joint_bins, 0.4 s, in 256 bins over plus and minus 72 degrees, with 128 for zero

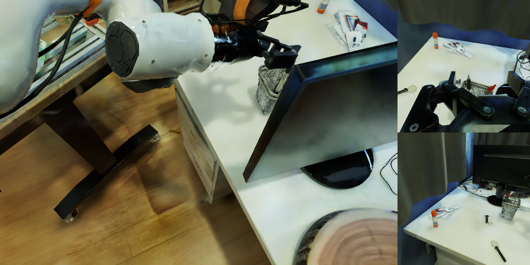R joints -47 72 64 -132 -50 193 135, 527 379 254, 27 88 -39, 96 -26 9, 88. Camera 668 -36 626, -30 34 -89, 75 66 1

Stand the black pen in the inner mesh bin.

done
